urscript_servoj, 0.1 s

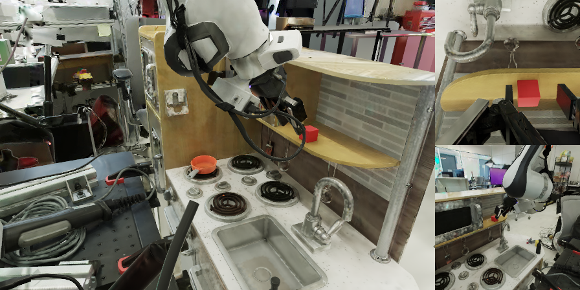R joints -3 28 11 -129 24 193 -24, 661 49 291, 57 6 -82, -9 100 1, 53. Camera 295 -485 534, 31 85 -42, 94 -34 0
servoj([-0.0521, 0.4974, 0.2003, -2.2588, 0.4108, 3.3750, -0.4220])
rq_move(102)

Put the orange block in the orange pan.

servoj([-0.0514, 0.5821, 0.1913, -2.1570, 0.3860, 3.3581, -0.4531])
rq_move(104)
